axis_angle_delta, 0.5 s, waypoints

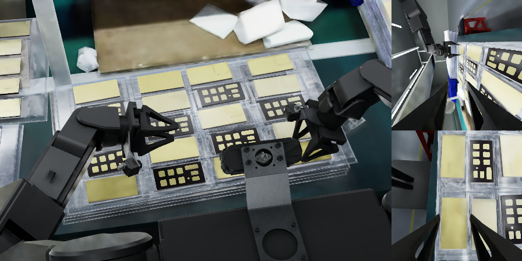R 459 -204 39, -2 49 -87, 100 5 1, 58. L 472 72 127, 0 -97 -26, -1 26 -97, 36. Camera -355 150 1170, 62 -10 -78, -16 -99 0

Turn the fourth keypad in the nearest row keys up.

right position: -0.1 -1.9 -1.1; rotation: -1.00 -0.03 0.03 7.7; gripper: 6.0
left position: 0.0 0.0 0.0; rotation: -0.01 -0.10 -0.99 0.1; gripper: 3.6
